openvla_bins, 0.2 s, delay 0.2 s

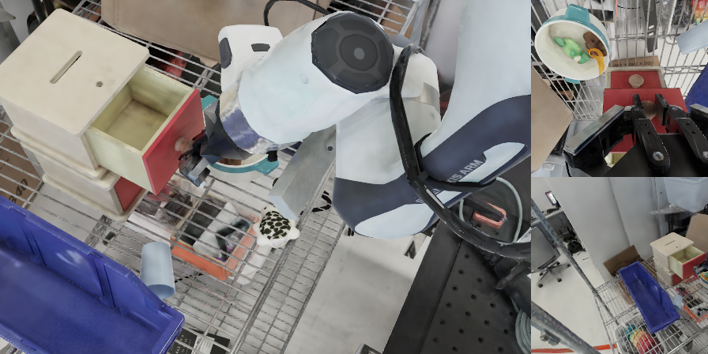R -88 -32 822, -47 19 86, -49 75 -44, 23. Camera 864, 0 -50 -87

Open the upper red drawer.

128 128 128 128 128 128 0
